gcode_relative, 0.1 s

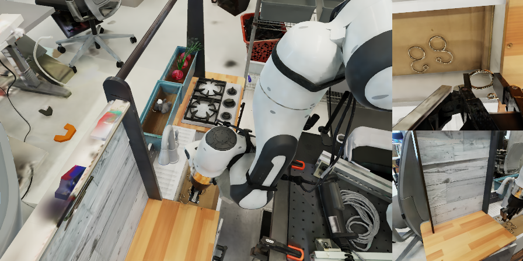R 575 6 145, 20 -3 -98, 0 100 -3, 34. Camera 453 380 945, 19 -61 -77, -95 -30 0

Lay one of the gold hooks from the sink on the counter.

G91 G1 X-0.5 Y14.3 Z0.2 A0.0 B0.0 C0.0 S0.0
